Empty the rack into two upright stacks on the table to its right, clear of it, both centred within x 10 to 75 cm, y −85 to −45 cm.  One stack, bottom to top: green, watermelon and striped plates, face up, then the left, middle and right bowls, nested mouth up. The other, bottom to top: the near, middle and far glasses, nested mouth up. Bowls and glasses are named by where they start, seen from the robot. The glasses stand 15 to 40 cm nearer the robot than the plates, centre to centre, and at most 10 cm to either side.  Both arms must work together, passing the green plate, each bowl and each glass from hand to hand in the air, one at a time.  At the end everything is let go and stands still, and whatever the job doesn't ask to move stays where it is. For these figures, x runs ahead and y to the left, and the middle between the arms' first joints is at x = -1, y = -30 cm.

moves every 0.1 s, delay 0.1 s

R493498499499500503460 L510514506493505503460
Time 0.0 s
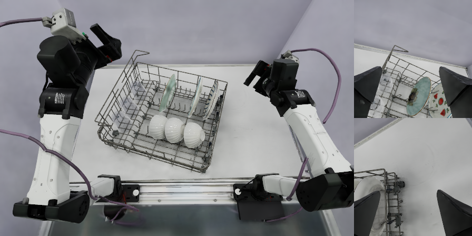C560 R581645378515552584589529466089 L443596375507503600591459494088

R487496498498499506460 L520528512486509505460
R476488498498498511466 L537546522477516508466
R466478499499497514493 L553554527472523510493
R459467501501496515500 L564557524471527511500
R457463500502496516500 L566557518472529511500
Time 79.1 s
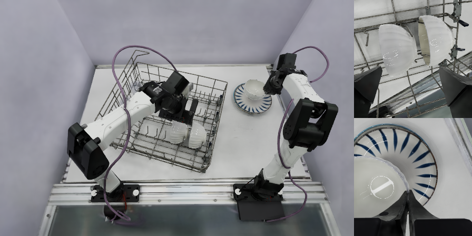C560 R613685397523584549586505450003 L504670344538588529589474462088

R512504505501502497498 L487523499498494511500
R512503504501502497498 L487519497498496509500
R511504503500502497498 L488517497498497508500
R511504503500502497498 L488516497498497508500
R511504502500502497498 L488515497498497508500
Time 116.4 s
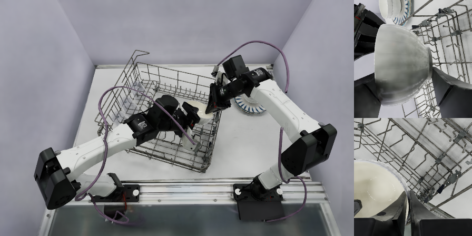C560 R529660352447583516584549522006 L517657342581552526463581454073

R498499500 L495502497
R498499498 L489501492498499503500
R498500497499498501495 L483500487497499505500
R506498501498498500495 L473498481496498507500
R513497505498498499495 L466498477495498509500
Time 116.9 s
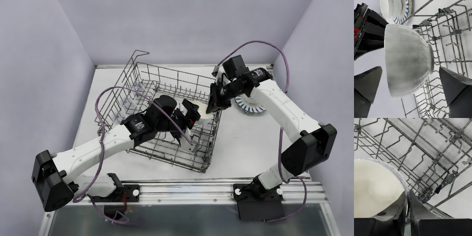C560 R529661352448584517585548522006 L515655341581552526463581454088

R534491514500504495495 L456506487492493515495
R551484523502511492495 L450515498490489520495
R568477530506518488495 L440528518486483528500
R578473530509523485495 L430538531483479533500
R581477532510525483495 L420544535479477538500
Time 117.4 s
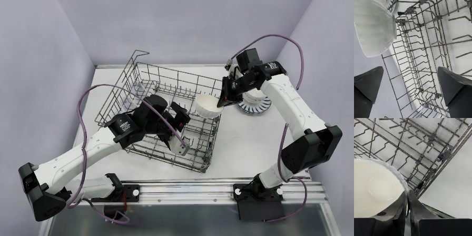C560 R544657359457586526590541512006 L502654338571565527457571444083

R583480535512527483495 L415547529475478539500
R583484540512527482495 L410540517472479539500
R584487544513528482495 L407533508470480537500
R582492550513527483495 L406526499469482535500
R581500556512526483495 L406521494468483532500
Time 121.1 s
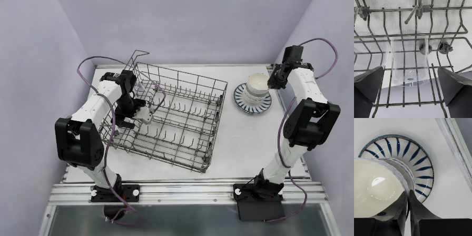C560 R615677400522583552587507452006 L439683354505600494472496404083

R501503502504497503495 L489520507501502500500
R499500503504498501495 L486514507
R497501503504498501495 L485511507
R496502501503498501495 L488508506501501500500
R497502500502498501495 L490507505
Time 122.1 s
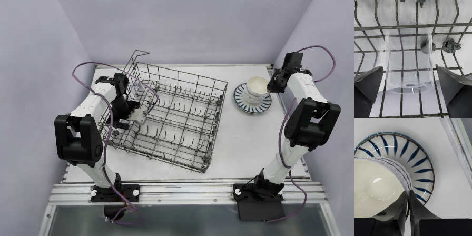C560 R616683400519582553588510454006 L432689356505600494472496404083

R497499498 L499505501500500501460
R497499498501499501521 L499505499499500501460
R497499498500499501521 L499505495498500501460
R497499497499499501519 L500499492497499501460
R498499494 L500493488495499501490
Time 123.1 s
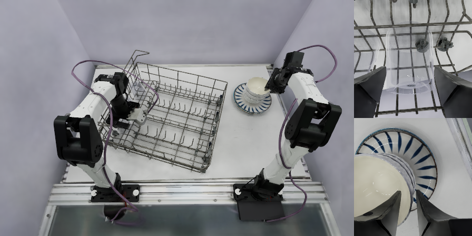C560 R614680399515583554589513456025 L433685354504600491473493404073

R446445530522497521500 L547430497519487482490
R423449529526493528500 L558438501521480469490
R403451531529488533500 L562446504522475460490
R396459517525485536500 L567447504520473451490
R399463508522484537500 L572446505520475446490
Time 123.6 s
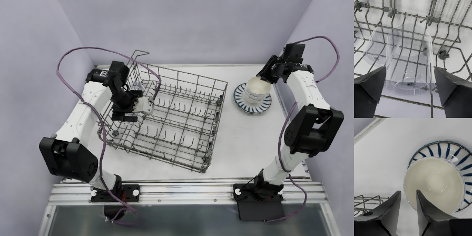C560 R595663407494567574584544467026 L447666353525596515493517402073

R404462496518482537500 L576442502516481441490
R406459488516480536500 L578437502515486439490
R409455476514477535500 L580436503513494438490
R411454467513475534500 L580436504512501439490
R416457454509473533500 L579440498509509442490
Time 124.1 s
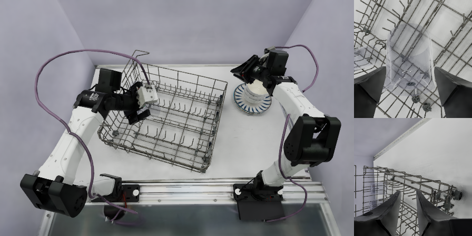C560 R561653402454542578562578495026 L469655352566564539532524408073

R421459446507471531500 L576442493507515445490
R428463437504469529500 L567448478505521451490
R435465430503468527500 L559452465504525455490
R443470422501466524500 L543463462503522466490
R450473417500465521500 L531474464503519476490
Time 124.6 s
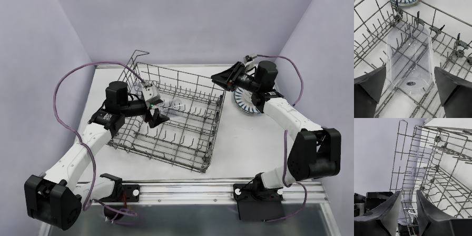C560 R535642380420514559529594516026 L491653347592524530531500405073

R459479413498465518500 L519472475506514485490
R465485412497465515500 L512472483508510489490
R475495428496472510500 L509470489509507492490
R482502445495479506500 L507473490509506493490
R490504470496488503500 L506476491508505494490
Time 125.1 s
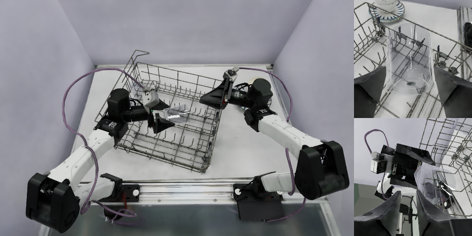C560 R521636349403497523502598520026 L496652342597512521522493403073

R494505486496494501500 L506477491508505495490
R496504496497497500500 L505480492507504496490
R496504500497499500500 L504486495505503497490
R496505500497499500500 L502492499503501498490
R496505501497499500500 L501497502
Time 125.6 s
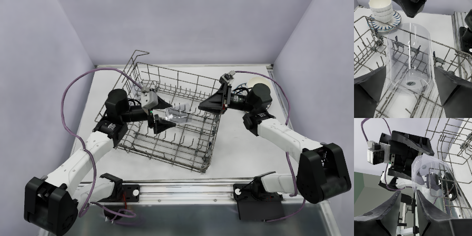C560 R520636344401495516498598520026 L497647339598507517517498401073

R497506501497499499500 L500499503
R498506503497500499500 L500501502
R499506503497500499500 L500502502
R499506503497500499500 L500502502
R499505503497500499500 L499502502
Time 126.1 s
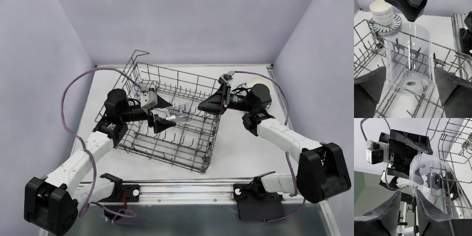C560 R519636343401495515498598519026 L497646339599505516516500401073

R499503502 L500502502
L500502502
L500502502
L500502502
hold
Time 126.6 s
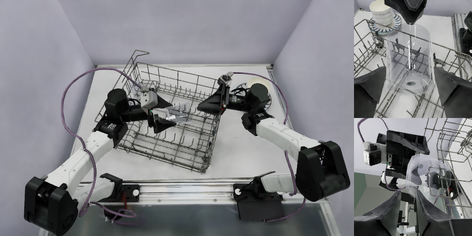C560 R519637344401496515499599517026 L497646339599505516516499401073

hold
hold
R500498500
R500498500
R500498500
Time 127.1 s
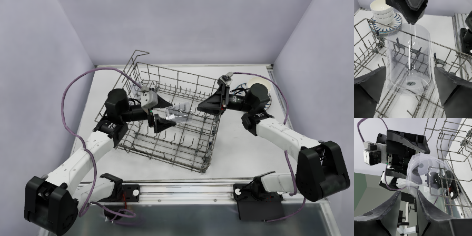C560 R519637344401496515499599516026 L497646340598506517517499401073

R500498500
R492498500
R484498501
R477498500501498500500
R475497502501498500500
R478495503502499501500
R481495503503499501500
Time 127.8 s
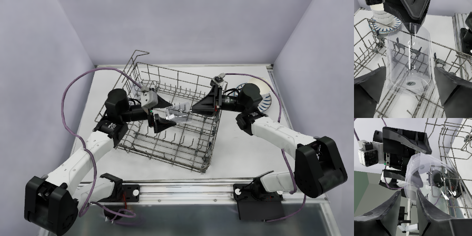C560 R512638342401497510498599514026 L497646340598506517517499401073

R486495503504500501500
R490494504504500501500
R494493504504501501500
R496493503504501501500
R497494503504501501500
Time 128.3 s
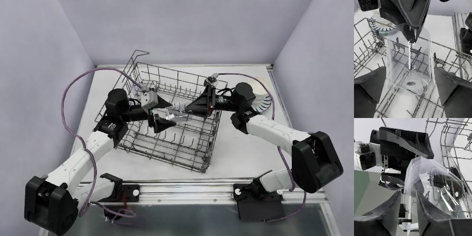C560 R507638342400497507498599513026 L497646340598506517517499401073

R497495503504501501500
R498495504504501501495
R498495504504502501495
R498494504504502501491
R498494504504502501495
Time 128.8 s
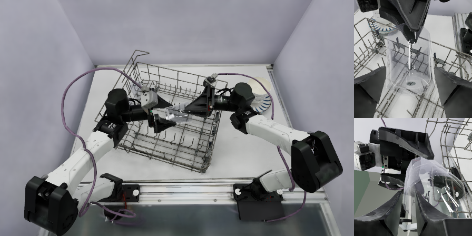C560 R507638342400497507498599513021 L497646340598506517517499401073

R498494503504501501480
R498496502503501501483
R498499501502500500490
R498499500502500500494
R499499500502500500494 L499500498499501500516
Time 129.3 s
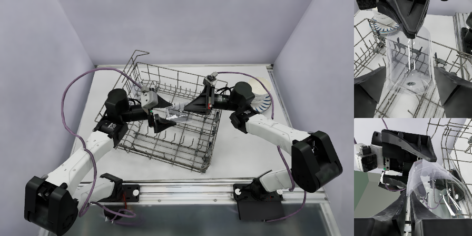C560 R506637342400497508498599515006 L497646340598506517517500402073

R499499500502500500494 L499500498499501500516
L497500497499501500515
L496501496498501501500
R500498498 L489503494497499501500
R500498497500498501495 L481504493497497502500
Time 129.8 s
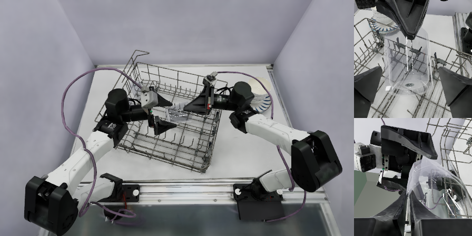C560 R506637342400497508498599517006 L497647340598506517517499401087

R509501499499498499495 L468506494498491504500
R517503501498498498495 L457511495498487506500
R532505507498503494495 L453523511499483515500
R545506512499508491495 L454534526498480524500
R556502510502514486495 L457544545496482537500
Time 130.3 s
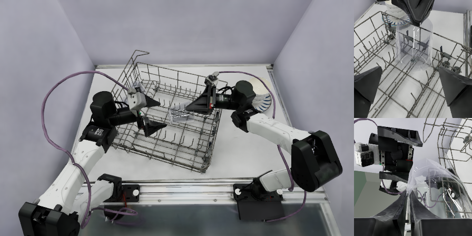C560 R510639345401500510501599515006 L486645340595510530530503405087

R560497503505517483495 L456546558497484547500
R561496490507518480495 L453551557496492555500
R562499483507518478495 L449555547494498560500
R563513479507519473495 L446552530492508561500
R563524479506520469495 L446543517491516560500
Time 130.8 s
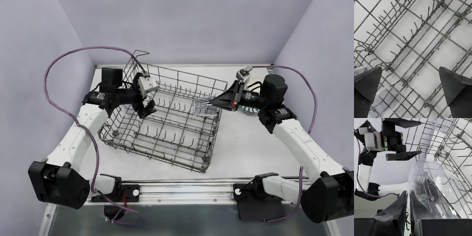C560 R532634347408516536526594524006 L472657364571556542539518410087

R564541482505519461495 L449538506488524557500
R566552485503518455495 L449536497484528554500
R569559484500514450495 L452530494482532550500
R573562481497510447495 L455525493481534546500
R573560481495505447495 L463522497484531537500
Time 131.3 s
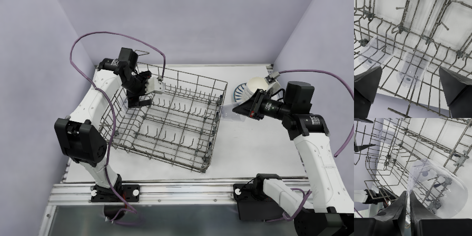C560 R555645344436549560571568521006 L458667374532592521501522402087

R572555483493501448495 L470522500486527529500
R568554493491496451495 L475526500490518519500
R566556503488494453495 L480529502494511511500
R562560509485491458495 L483528495494506506500
R558562510483489461495 L483529490493502504500
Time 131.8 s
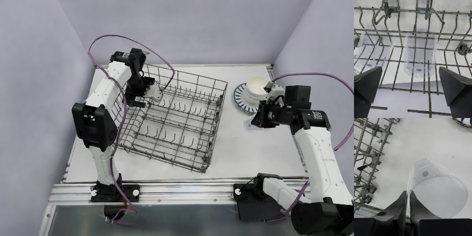C560 R578665342476581553597517518006 L451675378509599507474509404087

R549560506484490470495 L486521490494501503500
R542560502486491478495 L487514492495500503500
R529549495490496489495 L488509494496501502500
R519538491493500496495 L489508493496501502500
R510523492497502500495 L489508492496501502500
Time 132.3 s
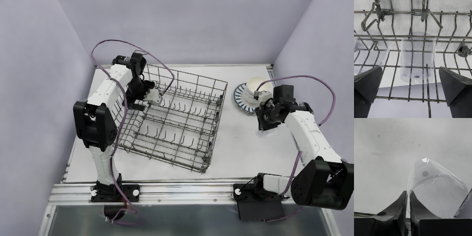C560 R593685344497594535596492528006 L450679377508600504472507404087

R504515493 L490508492496500502500
R502511494 L491507492496500502500
R500511493498502502495 L494504495
R500511491497502502495 L497501496
R500511491497502502495 L499501496
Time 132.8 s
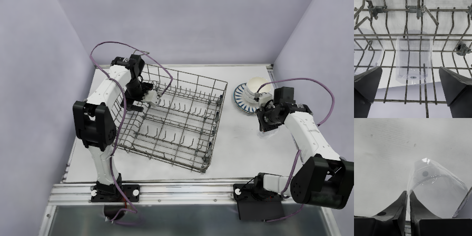C560 R594687345498593536595491528006 L447681376507600502472504404087

R500510491497502502495 L500500497
R499505494 L500500498
R499502498
hold
hold
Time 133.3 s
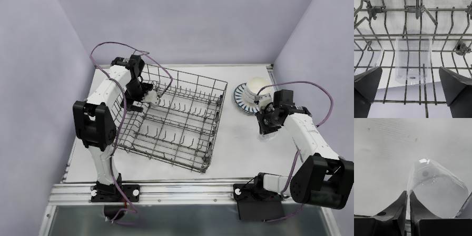C560 R595690342498594533596492527006 L447681376506600501471503404087

hold
hold
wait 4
R500502502501501500495 L499504504502500499500
R501506504502501500495 L497508507503500499500
R502509505502502500495 L494515507503501499500
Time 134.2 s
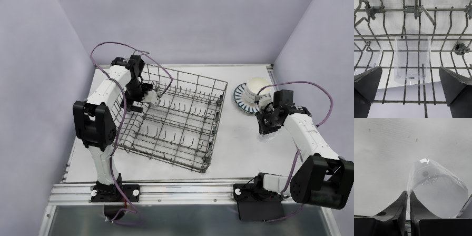C560 R595690342498594533596493526006 L447682375506600501471502404087

R502510505502502500495 L492519508503501499500
R502512505502503500495 L490517509503501499500
R502515504501503500495 L488513510503501499500
R502515502 L487509511503501499500
R502513501499502500495 L487509509
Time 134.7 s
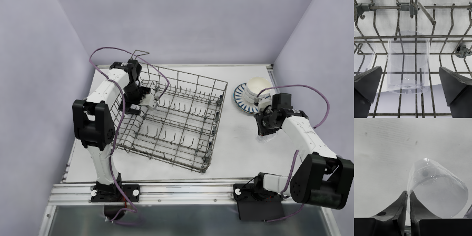C560 R595695343498594535597493524006 L443687375506600499472501404087

R502509501 L489508508
R502507501 L492508506
R501506500498501499495 L496507506
R501506500 L498506505
R501506500 L500506505
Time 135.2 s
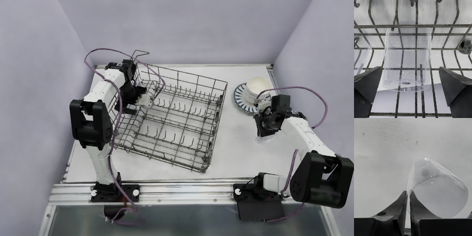C560 R595696343499594535597493522006 L438688376506600500472502404087

R501506500 L501506504
R501505500498500499521 L501507504501500499460
R501505499498500499521 L500507504501500499460
R500504497497500500519 L500507502500500499460
R500500494497500500500 L500507499498500500460
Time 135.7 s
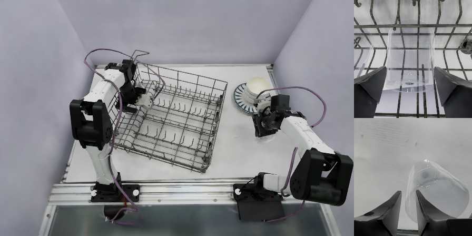C560 R595698343499594534597494522025 L438689377506600501472503404072

R499491492497500501500 L500501495497499500460
R497484490496500501500 L501495492496499500460
R491470496500503505500 L504483488497499500490
R485455505505505509500 L507471483497498499490
R470443521516510519500 L513455479500497498490
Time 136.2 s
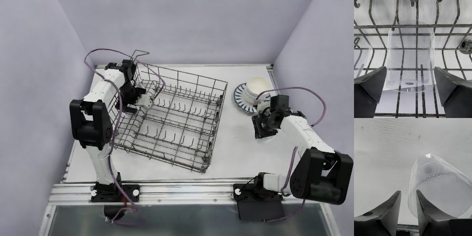C560 R594697341498595530598496520026 L439688376506600500472502404073

R454437530523513529500 L517441477504496497490
R436434531527513540500 L529433480511493491490
R424430534529512547500 L542429484516490484490
R419425537528507551500 L556435490520483471490
R417426535525503553500 L562443498522478461490
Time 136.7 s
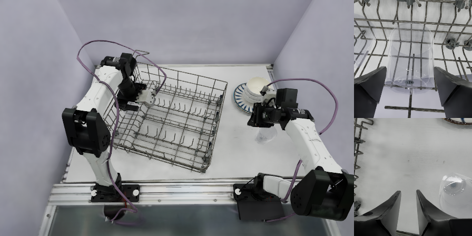C560 R579678351475580555597525507026 L444673370512599506479509403073

R417431530518496553500 L565451498520476452490
R417432526514491553500 L569456497517477446490
R417428515509485552500 L573453490514482441490
R418427504506479552500 L575445486512487438490
R421427485501473550500 L574437477510494437490
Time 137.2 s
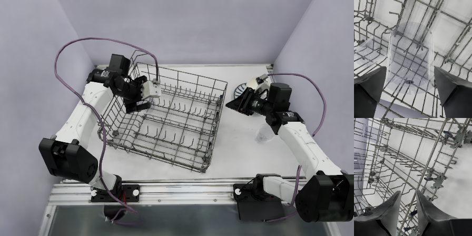C560 R551659362437542565566573516026 L462661363550581531518526405073

R424426471498467548500 L572430470510501436490
R432432455494463542500 L569432467508509440490
R439438444492459537500 L567436465507515444490
R454459448492466525500 L563447466505521452490
R467476457493473516500 L559459465503524458490
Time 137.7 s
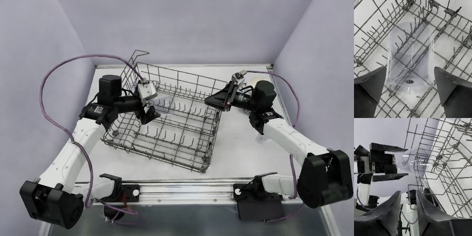C560 R525642353406505534513597520026 L482650350586536537536510407072

R483485472497483508500 L546476468501522470490
R493488484500491505500 L533487471500518479490
R498490491502495503500 L520484480504513486490
R499492493502497502500 L513481488506509490490
R499494494502498501500 L509478493508506493490
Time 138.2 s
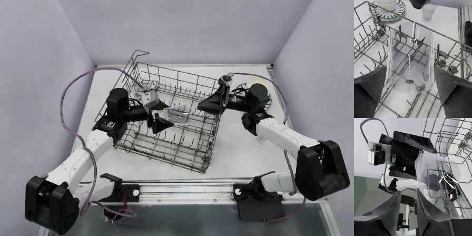C560 R519638345402496517499599516026 L495652341597513521522494403072

R499496495 L508479494508505494490
R499496496 L507482494507505495490
R499497496 L507483494507505496490
R500497497 L506485495506504496490
R500497498 L504488497506502497490
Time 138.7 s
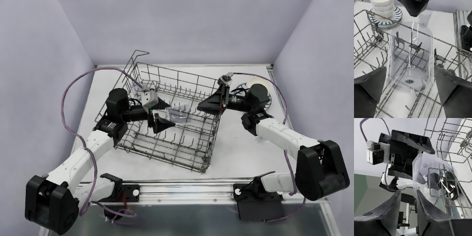C560 R519638345401496516499599516026 L497649340598509518518495402072

R501497499 L501490499505501498490
R500497499 L500494500503500499490
R500497499
R500498499 L499502502
L499502502
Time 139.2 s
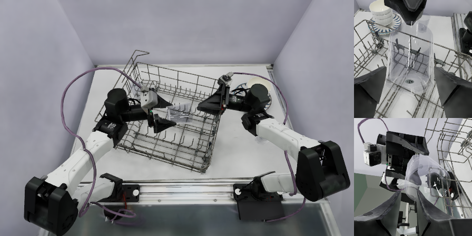C560 R519637344401496515498599517026 L497646339599505516516500401072

L499502502
L499502502
L499502502
L499502502
L500502502
L500502502
L499502502
R492501502500503499500 L499502502
R484502504499505498500 L500502502
R477500502499505498500 L500502501
R476498501499505498500
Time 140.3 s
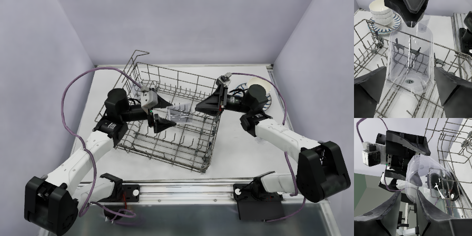C560 R516637343401496515499599517026 L497646339599506516516499401072

R479494501501505499500
R482490502502504500500
R487487503503503500500
R490486503503502501500
R494487504503502501500
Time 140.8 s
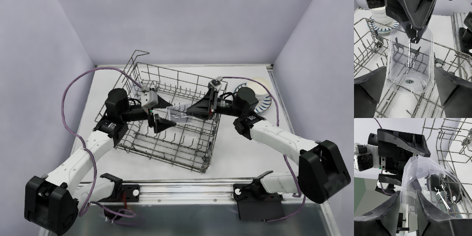C560 R508639340401499516501599515026 L497646339598506516516499401072

R495488504503502501500
R497489504503502501500
R497489505503501501500
R498488505503501501495
R498488504503501501495
